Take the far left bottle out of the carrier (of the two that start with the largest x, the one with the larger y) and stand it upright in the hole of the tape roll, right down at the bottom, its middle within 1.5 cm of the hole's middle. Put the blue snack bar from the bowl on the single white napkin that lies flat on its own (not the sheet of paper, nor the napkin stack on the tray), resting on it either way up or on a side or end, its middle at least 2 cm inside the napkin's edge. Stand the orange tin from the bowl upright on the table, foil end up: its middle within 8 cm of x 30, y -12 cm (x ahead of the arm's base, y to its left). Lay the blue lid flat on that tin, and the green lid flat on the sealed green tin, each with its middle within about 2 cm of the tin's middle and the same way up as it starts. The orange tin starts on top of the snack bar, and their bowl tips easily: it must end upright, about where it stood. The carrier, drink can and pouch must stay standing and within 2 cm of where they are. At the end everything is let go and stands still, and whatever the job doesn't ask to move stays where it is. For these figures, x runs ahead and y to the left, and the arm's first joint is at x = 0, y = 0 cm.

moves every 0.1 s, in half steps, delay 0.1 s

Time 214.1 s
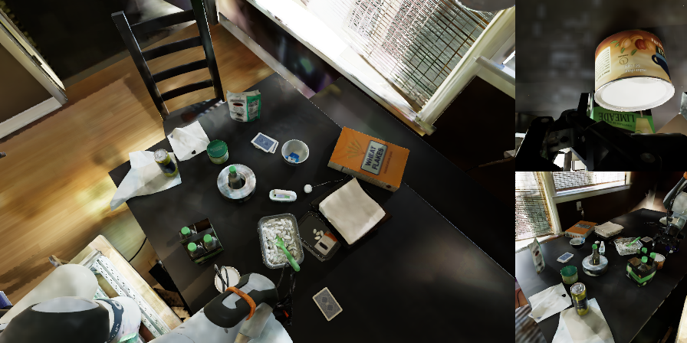C564 R473750269460577549422500437088e436600226

R537480451470526488500
R537490451471534493500
R540500448470540494500
R544504449472542495500
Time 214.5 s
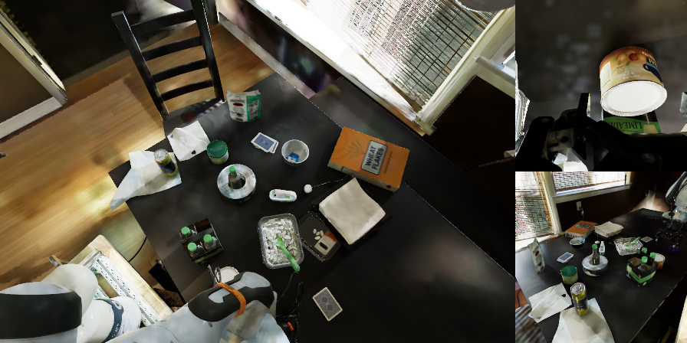C564 R480746261471586542413495451088e430594229

R546506450472544495500
R548506450472544495500
R548506450472546495500
R550504451472546495500
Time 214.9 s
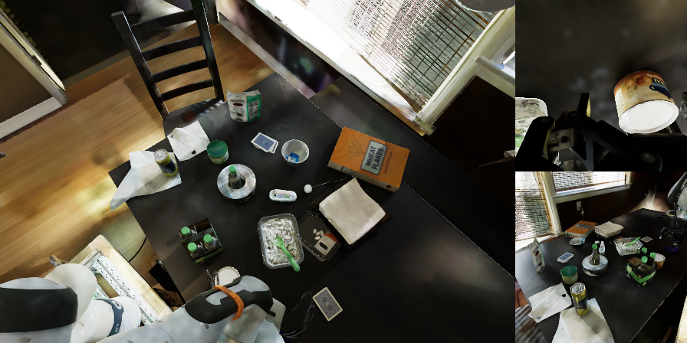C564 R486747255480591537405491471088e428593230

R548504450472544497500
R548504450472544497500
R550504451472544497500
R554504450472546495500
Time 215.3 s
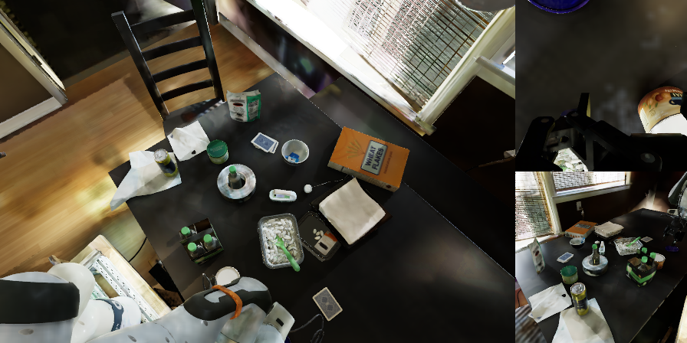C564 R493748246489596527401489499088e429593232

R556504451472546495500
R557504454474546496500
R554506457474546496500
R554510459474546496500
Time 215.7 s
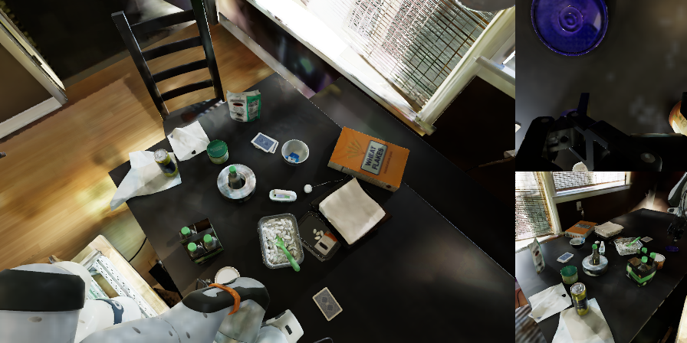C564 R499747240495598517403491521088e429593234

R550518462474544496500
R547524467474544496500
R547544467480534498500
R546558469486522498500
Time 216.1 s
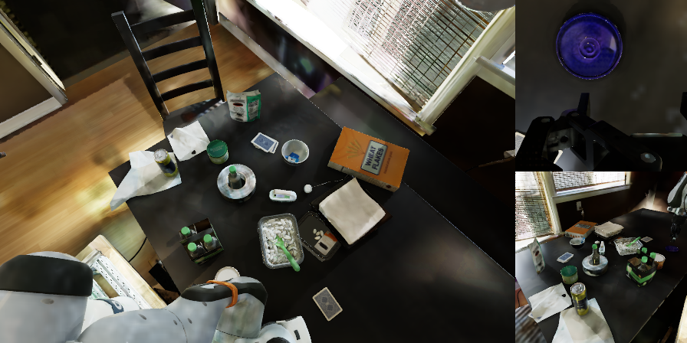C564 R504747235499600505410496543088e431594238

R544566468490514499500
R537560472492508497500
R529558482494504498500
R522554490
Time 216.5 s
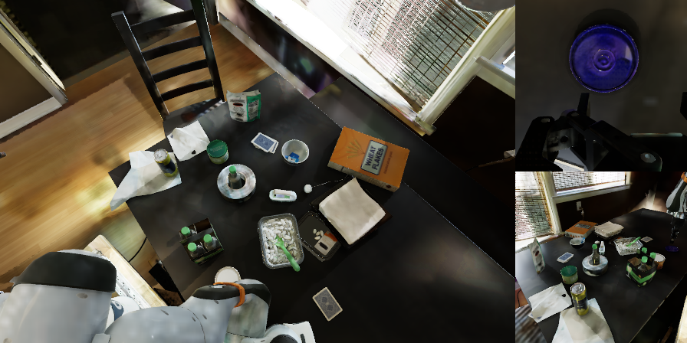C564 R508753231499600501414498551088e436598239

R518550496
R518546496
R516544495
R516542497
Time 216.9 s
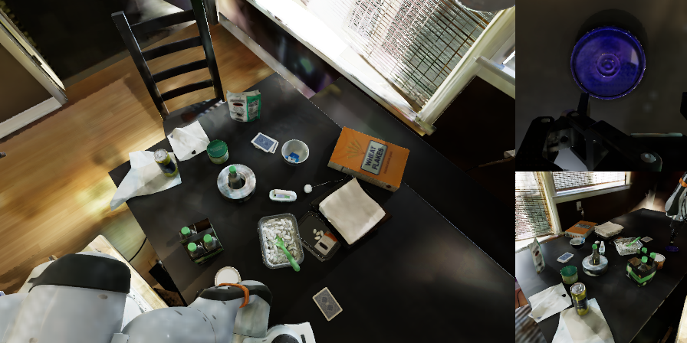C564 R508756231499600501414498551088e439600239

R516542497
R516540497
R515534499
R515530499
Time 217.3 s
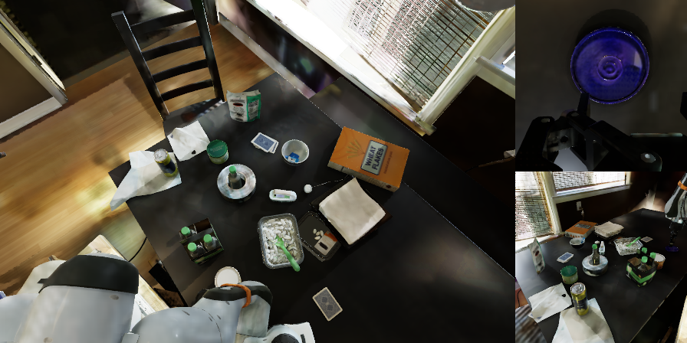C564 R508759230499600501414499551088e441602239

R515526499
R515522499
R513522500
R513522500
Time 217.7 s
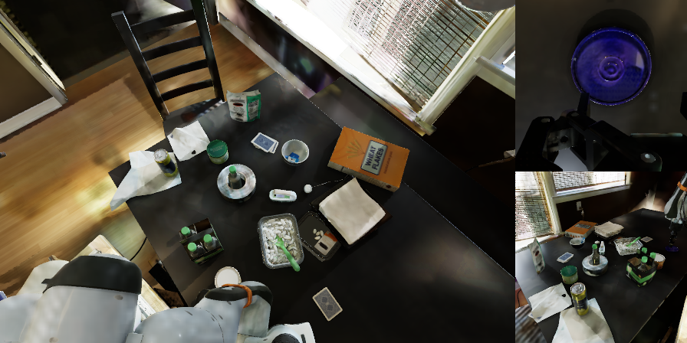C564 R509760230499600500414499551088e442603239

R511520499
R508516501
R506508502
hold
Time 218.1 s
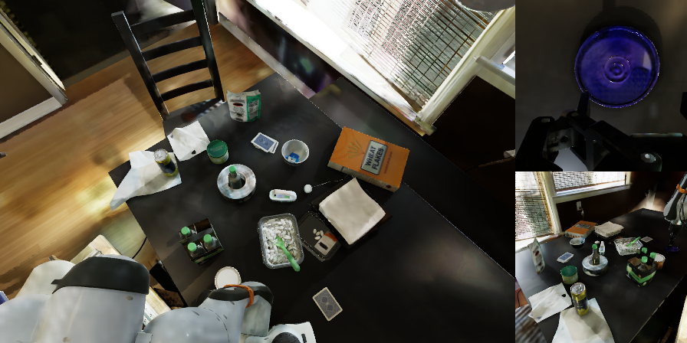C564 R510763230500600500414500551088e444605239

hold
R498494499
R496494499
R496496499
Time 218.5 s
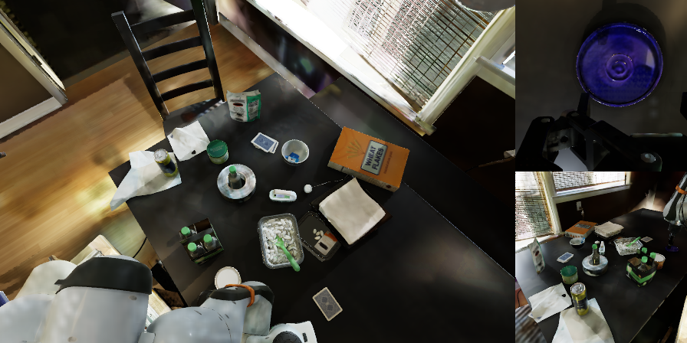C564 R511763230500600500414500551088e445605239

R496496499
R496496499
R496496499
R496496499
R496496499
R496496501
R496496501
R496496501
R496496501
R496496501
R496498501
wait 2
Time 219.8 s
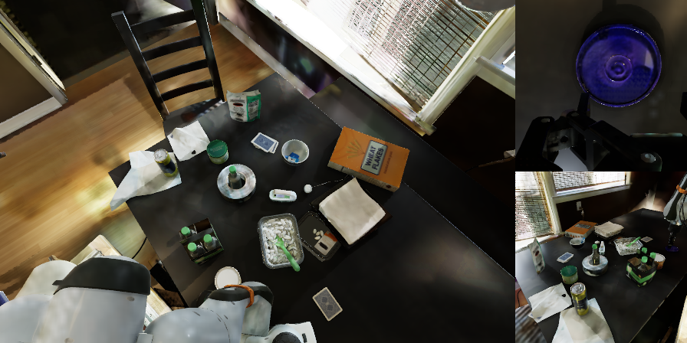C564 R510762230500600500414500551088e444605239

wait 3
R506500496
R509502490
R513502487
R518504485
R522504484
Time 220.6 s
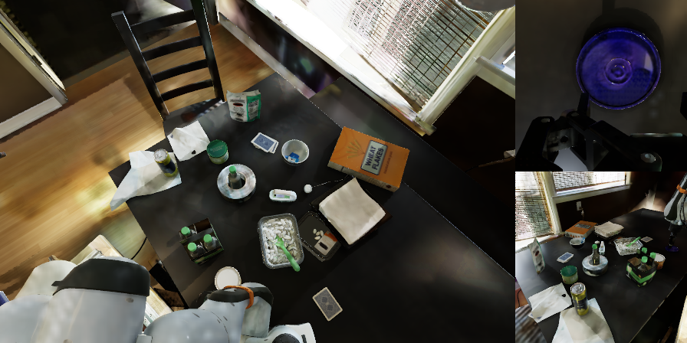C564 R510762229500600500414500552088e444605238

R521506488
R518508491
R512510496
R511510497
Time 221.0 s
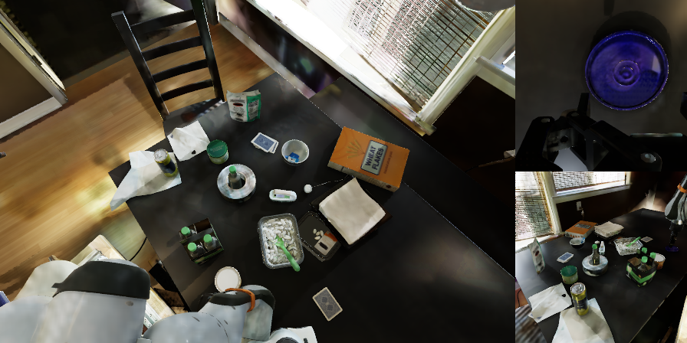C564 R512762228501600500415501552088e444605238

R509510499
R509510499
R509510499
R507512498
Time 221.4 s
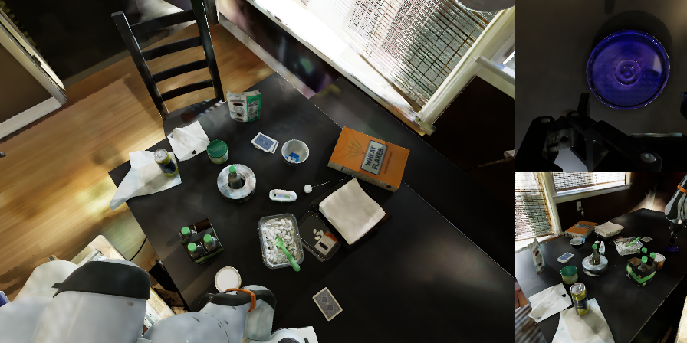C564 R512762228500600500414501551088e444605237

R505510497
R503508499
hold
hold
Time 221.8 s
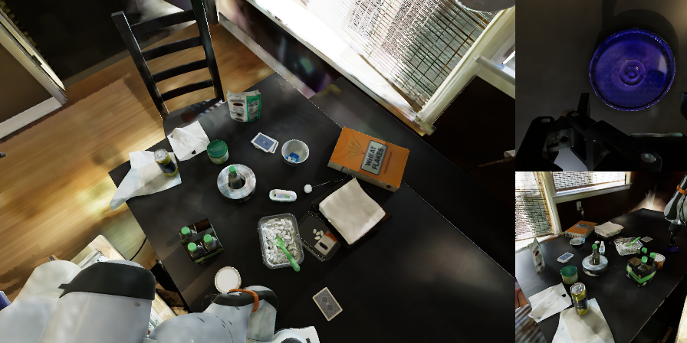C564 R513763228500600500414500551088e446606237

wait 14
R497508501
R497518501
R497524501
R497530501
R500534500
R502538501
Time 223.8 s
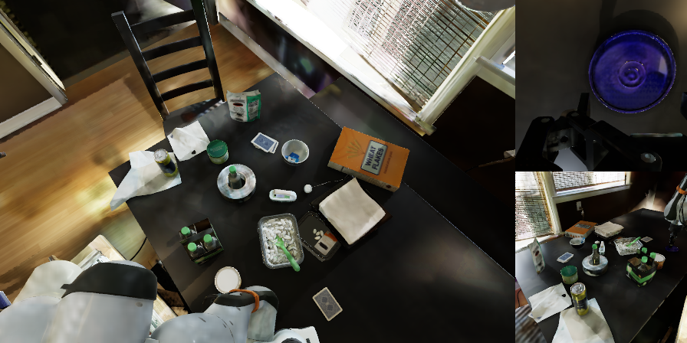C564 R512764227499600500414499551088e446607237

R504536499
R508538501
R511538499
R513534500
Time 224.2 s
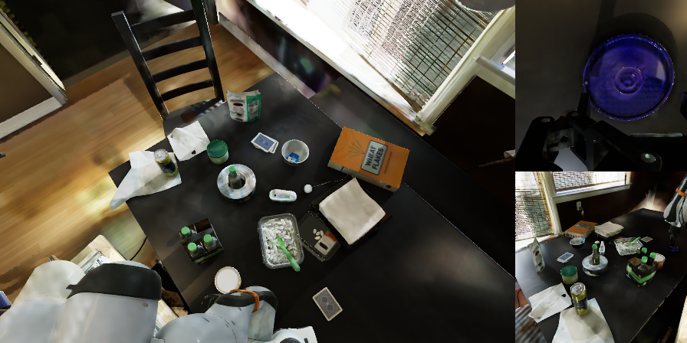C564 R511767227498600500414499551088e447608237

R515528501
R516524501
R516520501
R515520501
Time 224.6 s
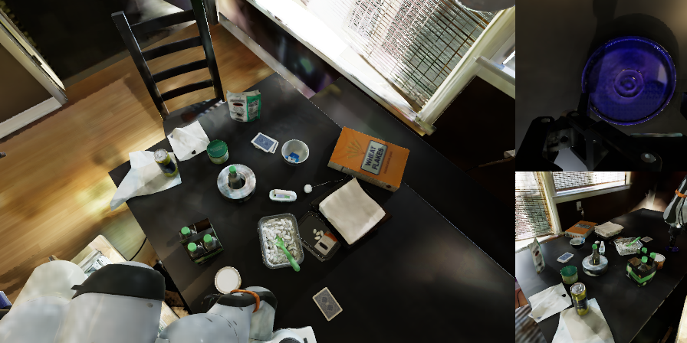C564 R511768227498600500414499551088e448609237

R512518502
R508514503
R505508504
hold
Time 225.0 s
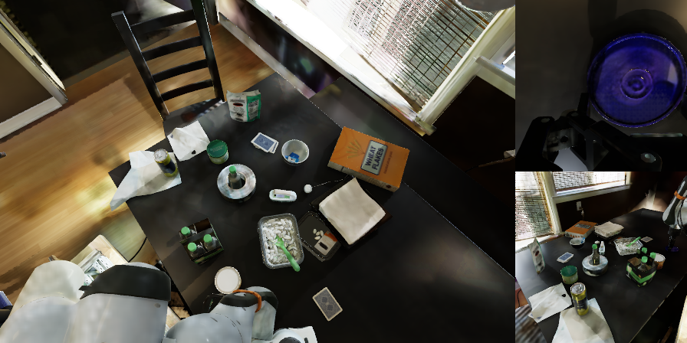C564 R513771227500600500414500551088e450611237

hold
R498496499
R498496499
R496496499
R498496499
R497496501
R497496501
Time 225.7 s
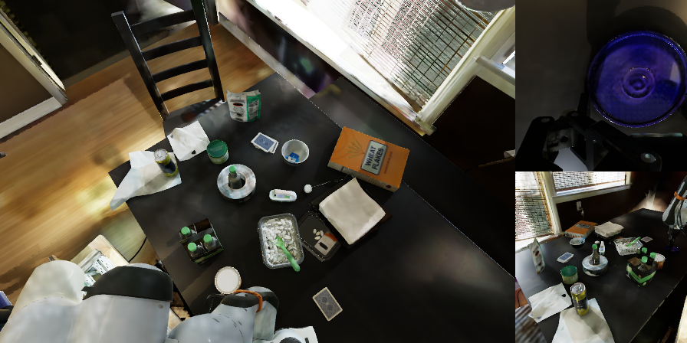C564 R513771227500600500414500551088e450612237

R497496501
R497496501
R497496501
R497496501
R498496499
R498496499
R498496499
R496496501
R496498501
R496498501
R496500501
R496500501
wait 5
R500500500500500500487
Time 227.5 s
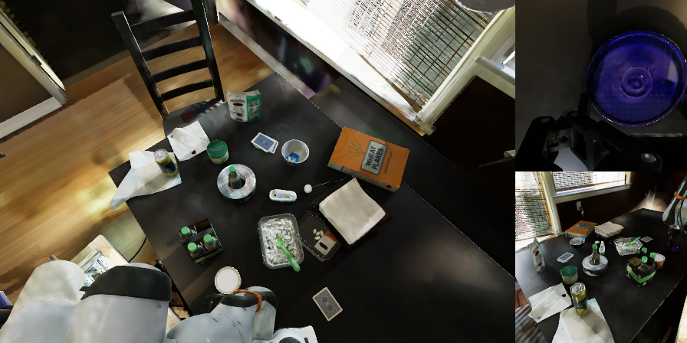C564 R513771228500600500414500551088e450611237

R500500500500500500487
R500500500500500500489
R500502500500500500490
R500502500500500500490
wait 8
R507470498
R513442498
R508396503
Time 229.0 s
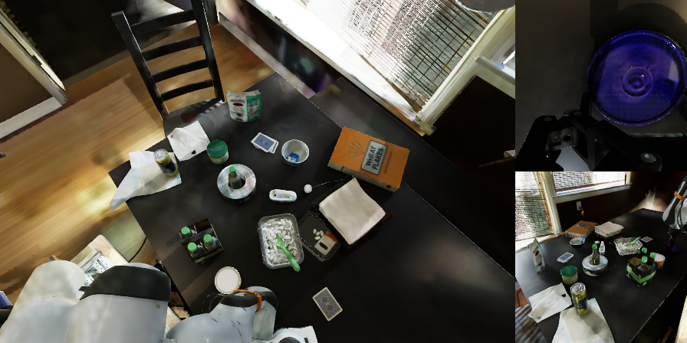C564 R513770228500600500414500551085e449610237

R499358508
R469360532499492502490
R436374555499484502490
R414414569499476502490
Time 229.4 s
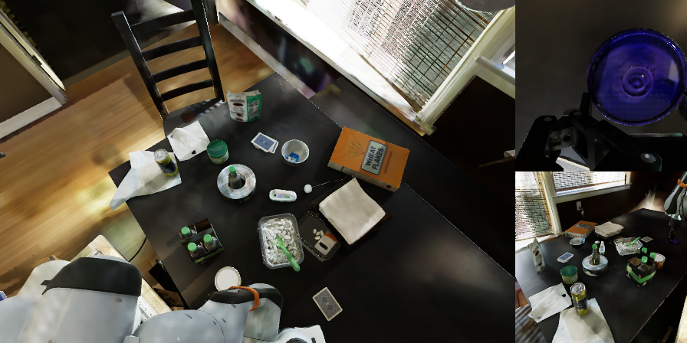C564 R515753230501600501413500550085e440601239

R407446571497470501490
R410466567497466501490
R438478543496474501490
R445482541496476499490
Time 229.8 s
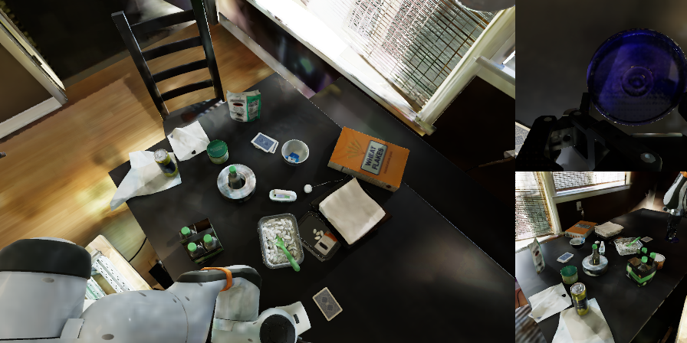C564 R503745242499600502407498538085e429593242

R448482544495474496490
R442482555496470494490
R454484544496476494490
R453482548497476495490
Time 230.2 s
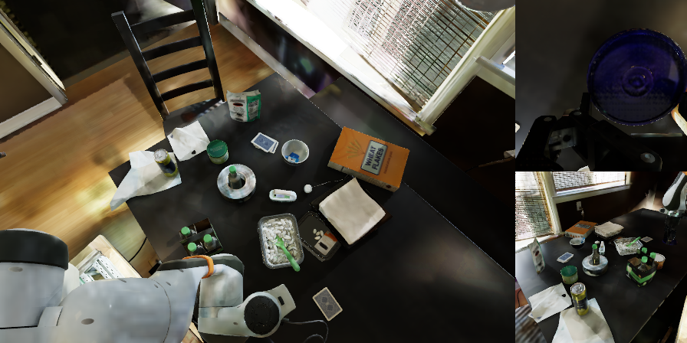C564 R494744250498600501403497526085e424590244

R450480549497474495490
R445480558497470495490
R458480545497476495490
R455480548498474493490
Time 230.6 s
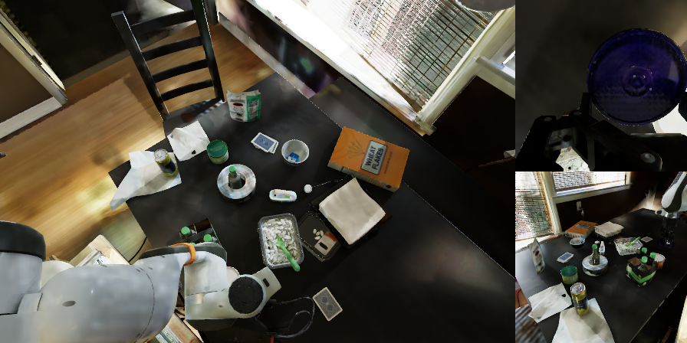C564 R486743258497600501401497514085e418587246

R454480550498472493490
R447480558498470493490
R460482546498476493490
R457486549498472493490
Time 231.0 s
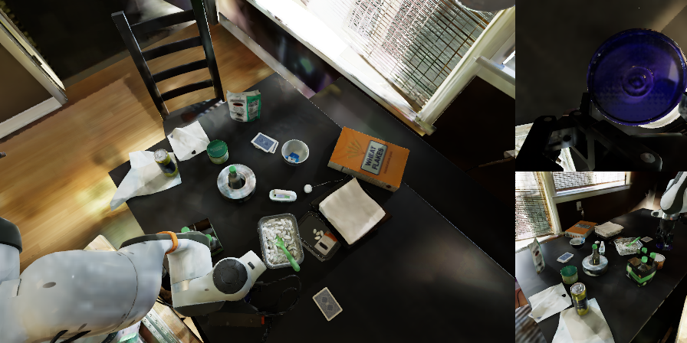C564 R477742267497600501400497501085e413585248

R456490551498468493490
R458494549498468493490
R470514541498478493490
R482528528500488494490
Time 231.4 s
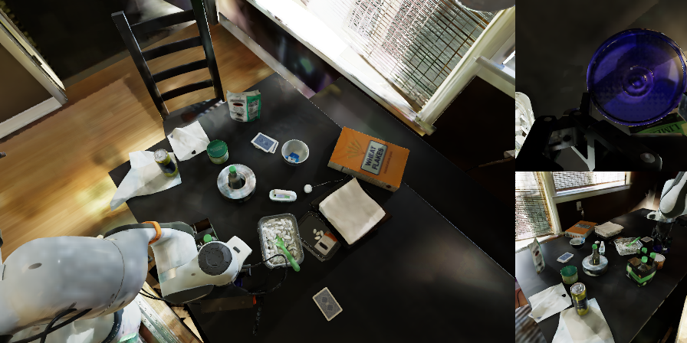C564 R469742275497600500401497487085e410584250

R492538518500494494490
R499542516
R504544514
R509540511
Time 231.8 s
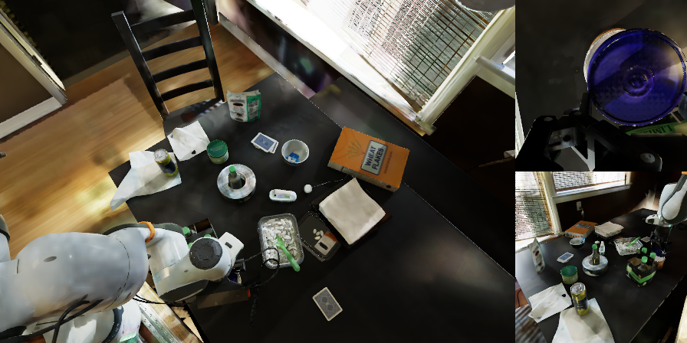C564 R466746277499600500402499483085e412585251

R512536508
R516530509
R518526510
R520526511
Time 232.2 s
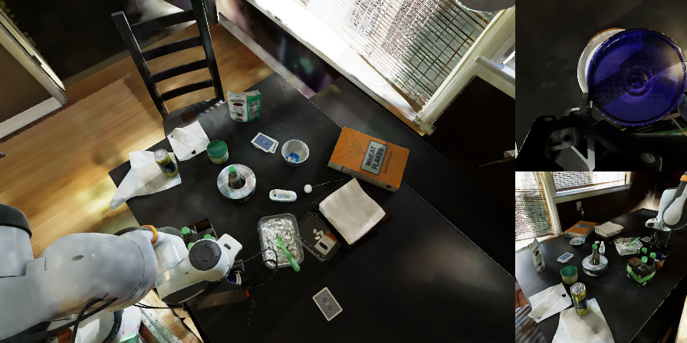C564 R465750277499600500402499482085e417587252

R520526511
R520524511
R520520511
R520514511
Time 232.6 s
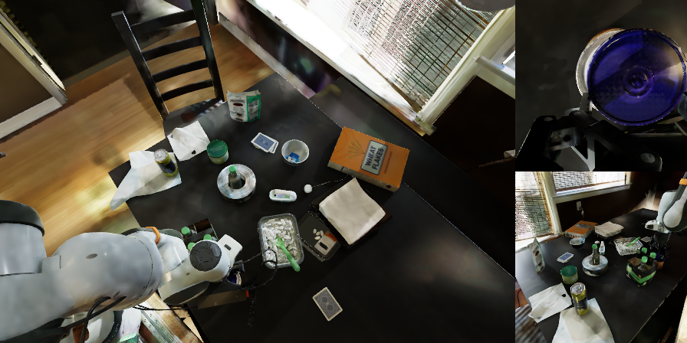C564 R465753277499600500402499482085e420589253

R520510511
R520508511
R520508511
R516508509
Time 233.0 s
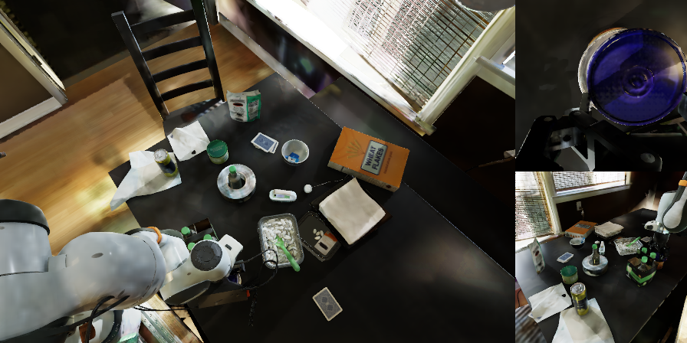C564 R466753277500600500402500483085e421589254

R511508506
R505504504
hold
hold
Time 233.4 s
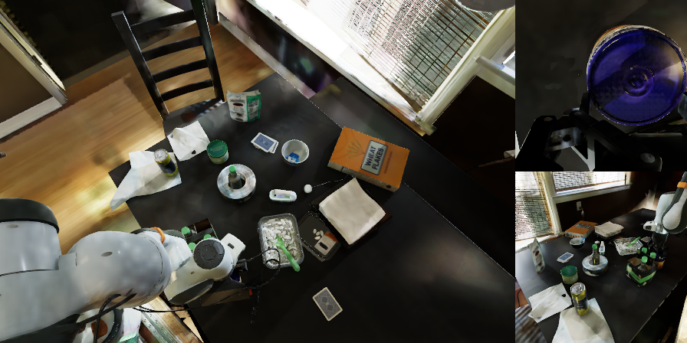C564 R468755278500600500401500483085e423590254

hold
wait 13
R496498499
R496500499
hold
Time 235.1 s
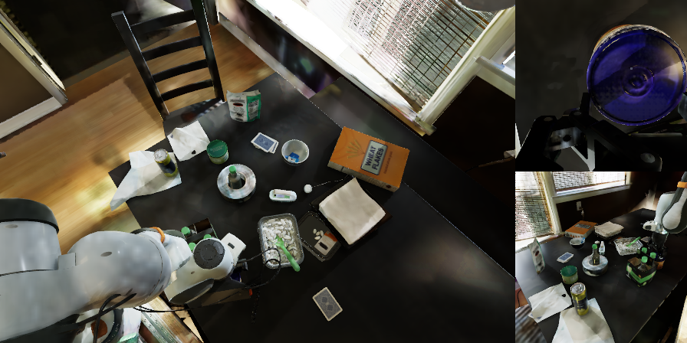C564 R468754278500600500401501483085e423590254

hold
hold
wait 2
R500500500499500502514
hold
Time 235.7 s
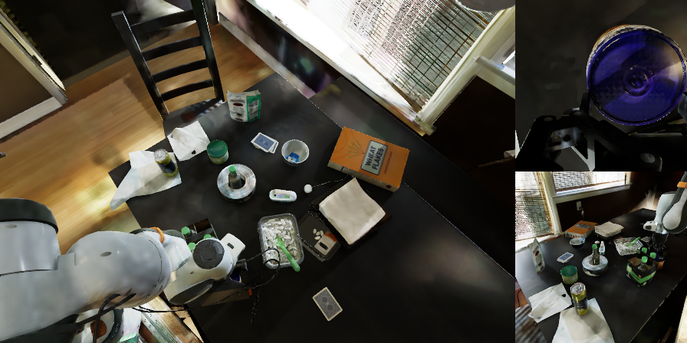C564 R467754278500600500401500483085e423590254

hold
hold
hold
hold
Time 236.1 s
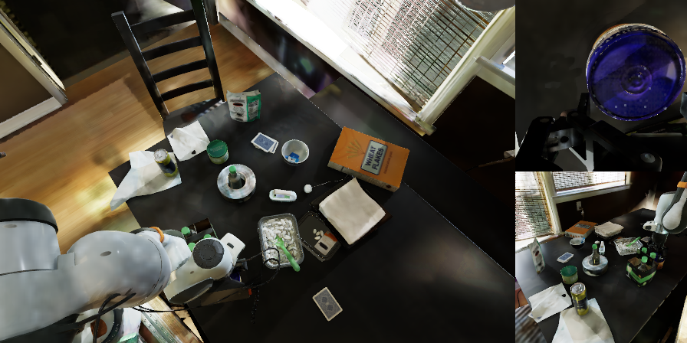C564 R467754279500600500401500483088e423590254

hold
R503500497
R504500499
hold
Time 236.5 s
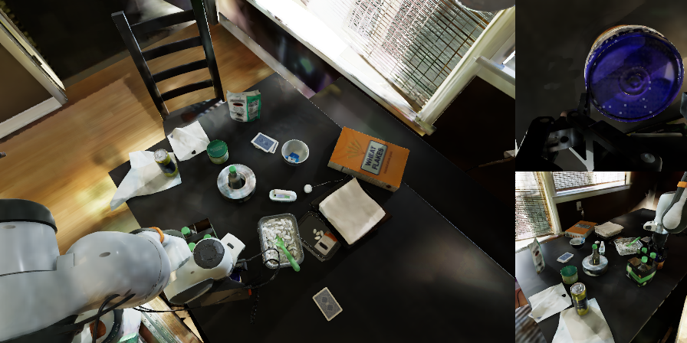C564 R467754278500600500401500483088e422590254

R511492504501500496500
R519482506502500494500
R515466513502500494500
R509452518
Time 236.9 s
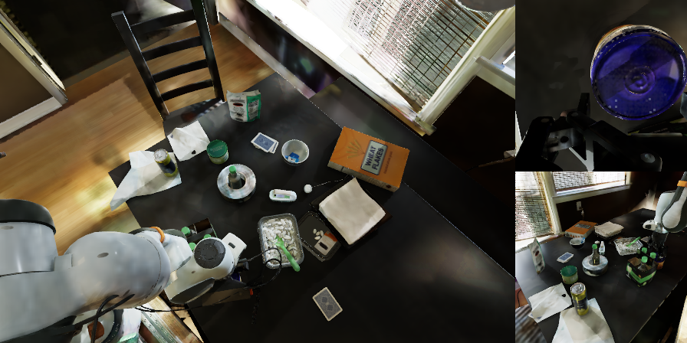C564 R469753279501600500401501483088e421589254

R509426518
R513402513
R533406521503504499486
R548418533503506499486
